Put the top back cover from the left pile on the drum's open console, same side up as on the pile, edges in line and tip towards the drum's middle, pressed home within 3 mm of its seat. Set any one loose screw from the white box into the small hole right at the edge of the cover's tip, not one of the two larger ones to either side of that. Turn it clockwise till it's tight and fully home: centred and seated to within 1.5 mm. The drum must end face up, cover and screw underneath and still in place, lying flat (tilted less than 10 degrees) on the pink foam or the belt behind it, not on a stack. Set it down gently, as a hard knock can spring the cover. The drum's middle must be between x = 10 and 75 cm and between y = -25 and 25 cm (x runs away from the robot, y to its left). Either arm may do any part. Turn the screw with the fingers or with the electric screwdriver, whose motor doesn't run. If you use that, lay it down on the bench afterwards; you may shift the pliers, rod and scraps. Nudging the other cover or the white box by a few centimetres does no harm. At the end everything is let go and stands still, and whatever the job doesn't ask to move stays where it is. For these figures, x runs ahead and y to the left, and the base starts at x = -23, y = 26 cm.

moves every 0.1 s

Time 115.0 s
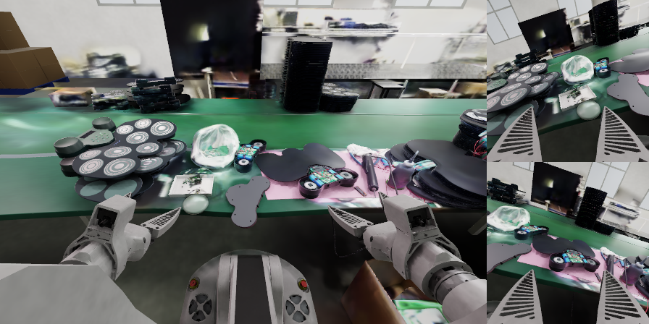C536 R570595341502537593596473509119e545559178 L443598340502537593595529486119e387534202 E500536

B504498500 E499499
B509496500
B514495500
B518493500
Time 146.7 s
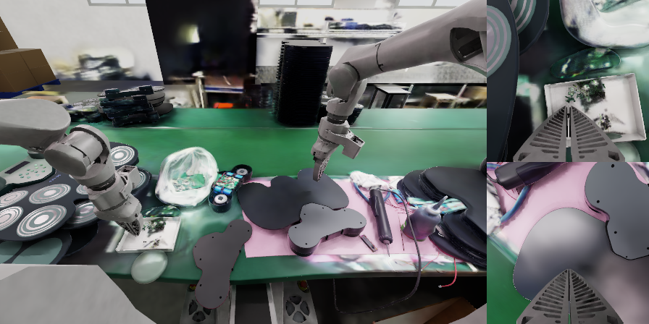C536 R574629392499600504429503429000e593513321 L419638342494599515599507490004e385501282 E500536

L518458499500504498497
L527461505500507495497
L531472506498510494497
L533480506498511493497
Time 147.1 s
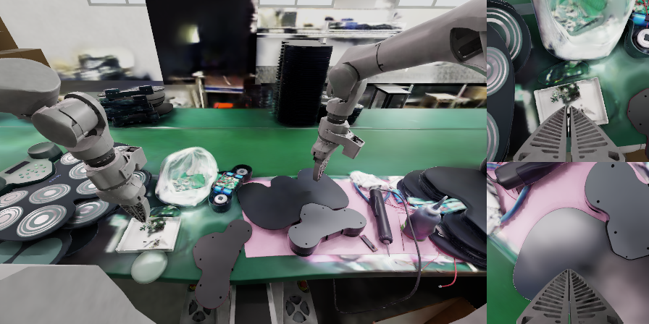C536 R574629392499600504429503429000e593513321 L431624344503599514598500479004e386495280 E500536

L530488503497510494497
L529490503497511494497
L531490504497512494497
L528491502496510494497
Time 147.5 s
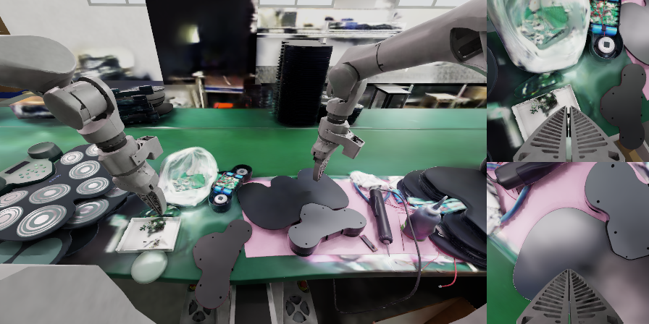C536 R574629392499600504429503429000e593513321 L444618346515598509593489465004e391490286 E500536

L529494503500510494497
L532496505504510493497
L532496502504508493497
L532497504505508492497
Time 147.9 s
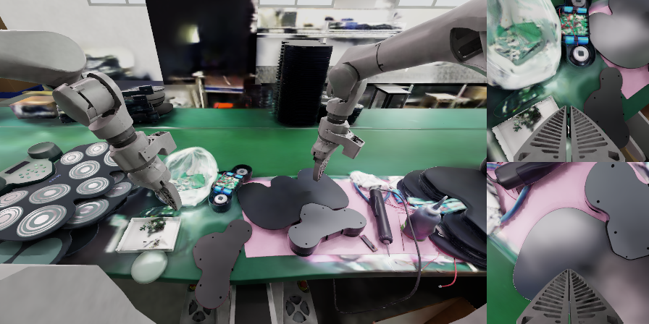C536 R574629392499600504429503429000e593513321 L455616348525596511586483453004e392490287 E500536

L536497506506509491497
L533498504505508492497
L533498504505508492497
L536498506507509491497
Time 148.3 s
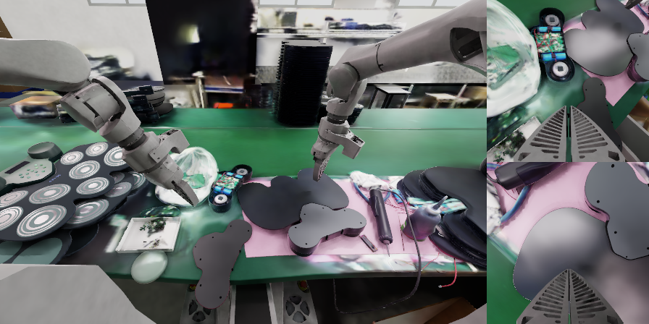C536 R574629392499600504429503429000e593513321 L468614351537592515578478441004e390493287 E500536

L531499504506507492497
L532500503506507492497
L536500506508507490497
L532501504507506491497
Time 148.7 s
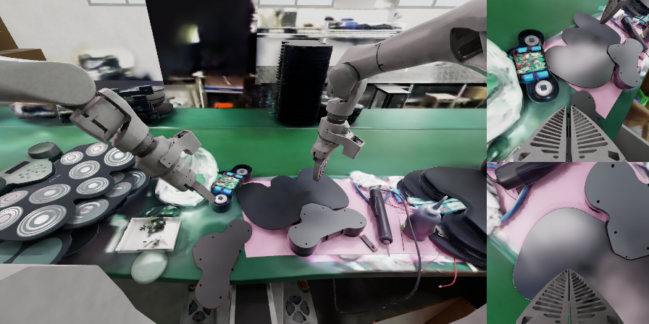C536 R574629392499600504429503429000e593513321 L480614353549585520568477431004e389497288 E500536

L532501503507506491497
L536501505508507491497
L531501503506506492497
L531502503507506492497
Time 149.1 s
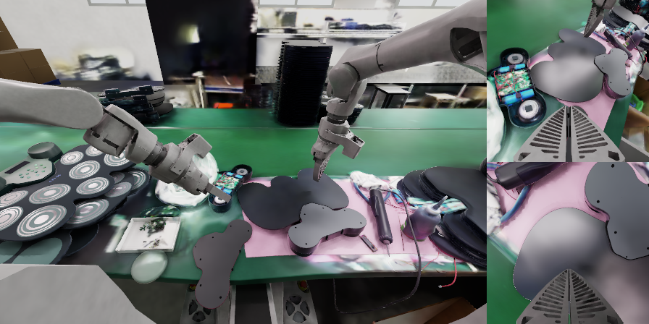C536 R574629392499600504429503429000e593513321 L491615356560577524560477423004e389501290 E500536

L536502505509507490497
L531502502507505491497
L530503502507504491497
L535503505509505490497
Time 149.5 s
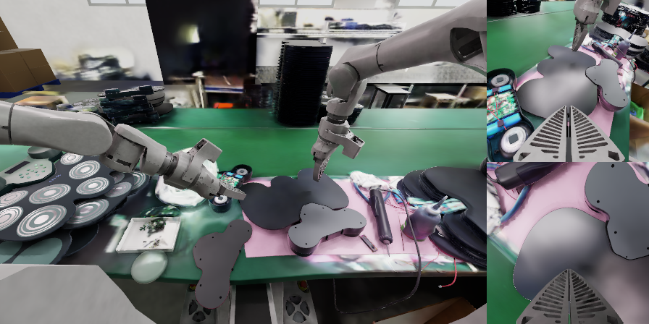C536 R574629392499600504429503429000e593513321 L503615358570565528551481416004e390506294 E500536

L530504502507504492497
L530505502507504492497
L534504505510505490497
L528504503508504491497
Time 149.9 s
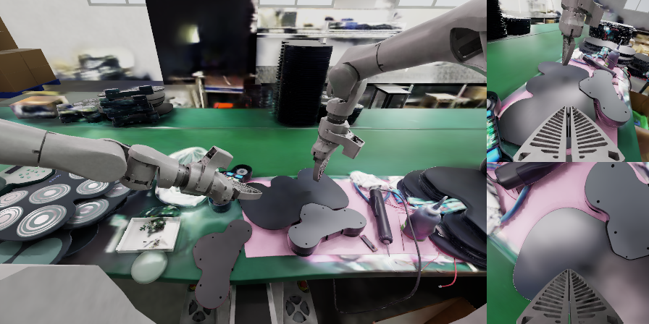C536 R574629392499600504429503429000e593513321 L515616360579553530543486411004e394514301 E500536

L529506502506503491497
L534505506507502489497
L530506503506502490497e513535515
L531507501505501489497e514540512
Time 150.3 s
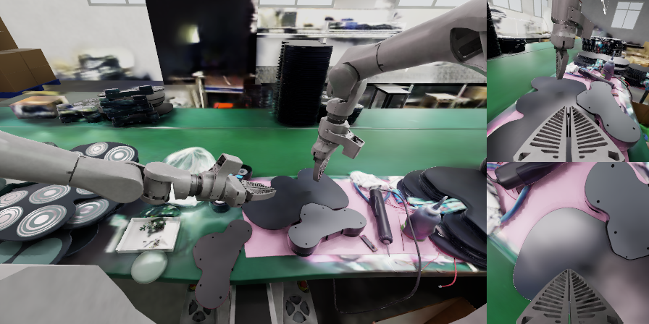C536 R574629392499600504429503429000e593513321 L527616364587538532539490408004e400525308 E500536

L533510501505500487497
L530510499504500489497
L532509500505501489497
L536507503506501487497
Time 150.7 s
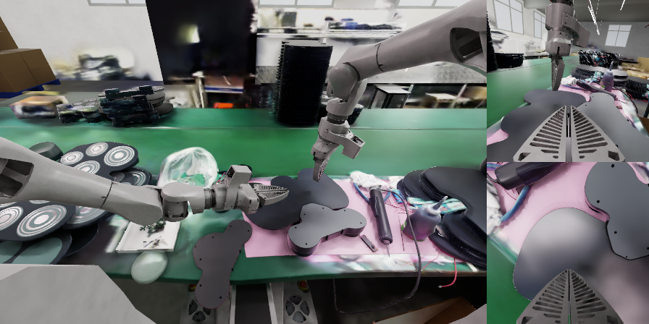C536 R574629392499600504429503429000e593513321 L539619366592521534537492407004e408539312 E500536

L531508500505501489497
L527512494501501494497e521533501
L524511495e516522500
L520514494
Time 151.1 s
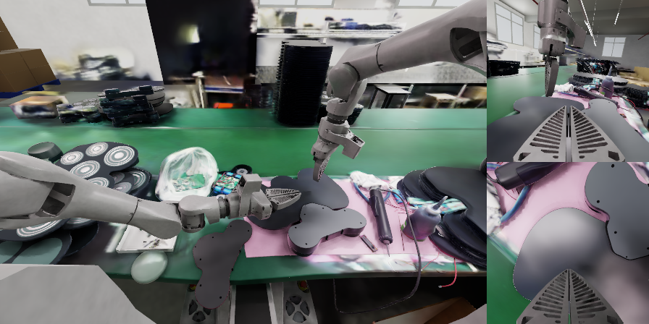C536 R574629392499600504429503429000e593513321 L549622366593513534535491407004e417551314 E500536

L516511497
L510505499
L507505499
L507506500
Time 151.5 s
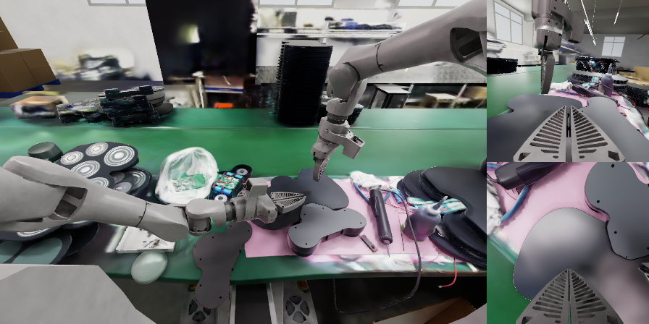C536 R574629392499600504429503429000e593513321 L552625365593514534535491407004e420554315 E500536

L507506500
L506504499
L505503500
L505502500
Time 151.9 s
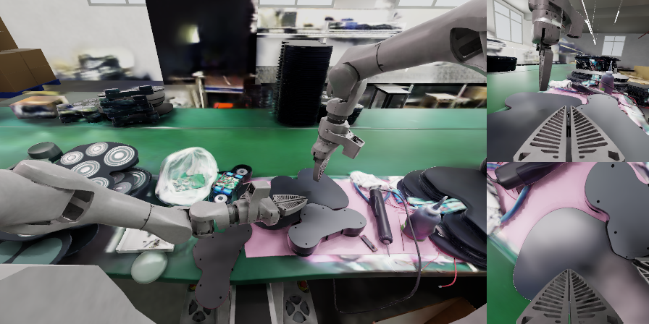C536 R574629392499600504429503429000e593513321 L554628365593514534535491407004e423556315 E500536

L505502500
L505502500
L504500500
L502499500
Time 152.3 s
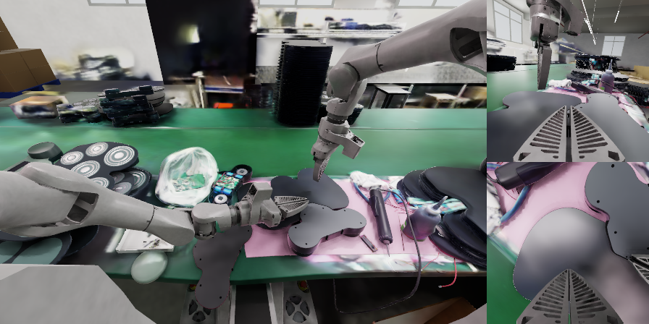C536 R574629392499600504429503429000e593513321 L555629365593514534535491407004e424557315 E500536

L501498501
L501498501
L502497500
L501497500
L501498500
hold
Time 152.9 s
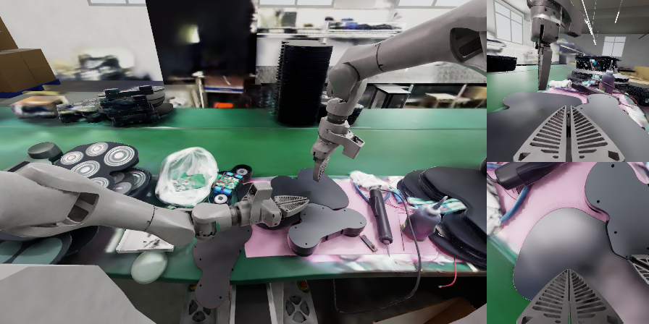C536 R574629392499600504429503429000e593513321 L555629365593513534535491407004e424557315 E500536

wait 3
L500501500
L500503501
L499504502
L500504501
L500502500
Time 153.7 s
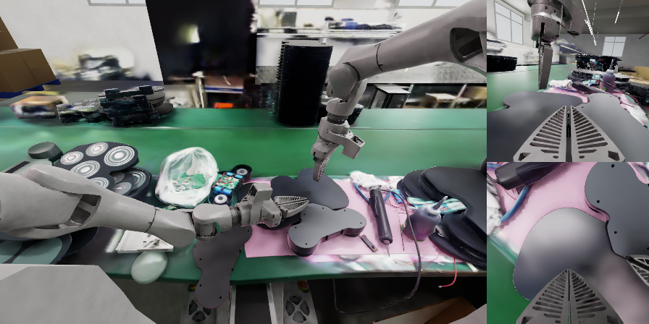C536 R574629392499600504429503429000e593513321 L555630366593513534535491407004e425558315 E500536

hold
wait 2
L499501500
L499502500
L499502500
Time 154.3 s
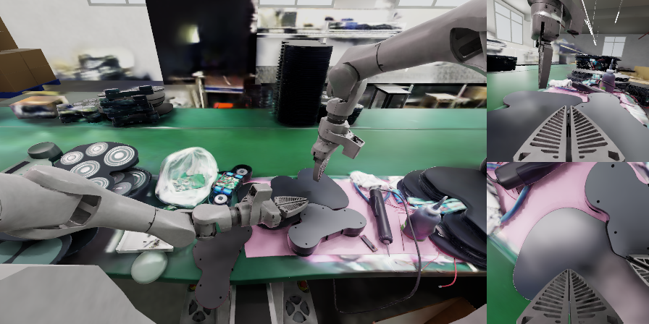C536 R574629392499600504429503429000e593513321 L555630366593513534535491407004e425558315 E500536

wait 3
L500501500
L500502500
L500502500
L500502500
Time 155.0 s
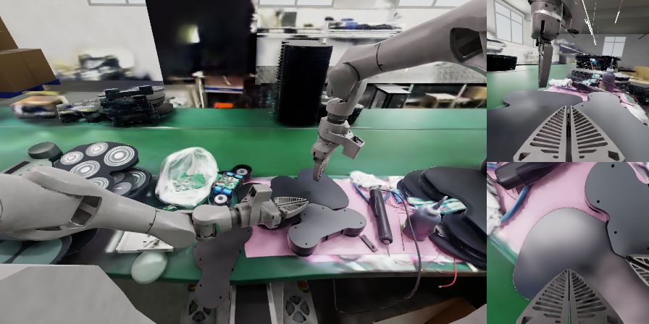C536 R574629392499600504429503429000e593513321 L555631365593513534535491407004e425559315 E500536

hold
L500502500
hold
hold
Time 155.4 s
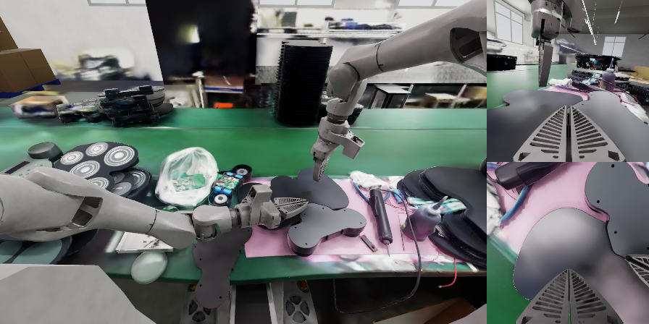C536 R574629392499600504429503429000e593513321 L555631365593513534535491407004e425559315 E500536

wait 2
L500500500501500500514
L500500500501500500511
L500500500500500500509
hold
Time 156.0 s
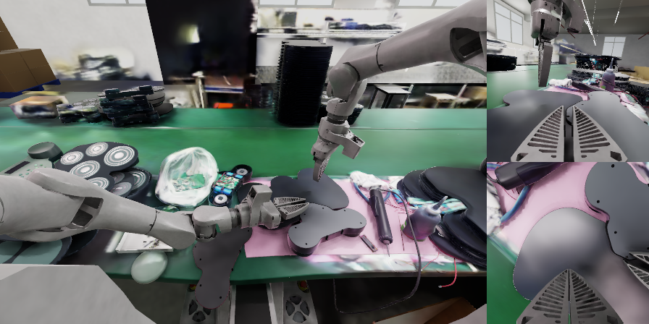C536 R574629392499600504429503429000e593513321 L555631365593513534535491407013e426559315 E500536

hold
hold
R495500485497505499514
R491499470493509497509
R489499468492509497507
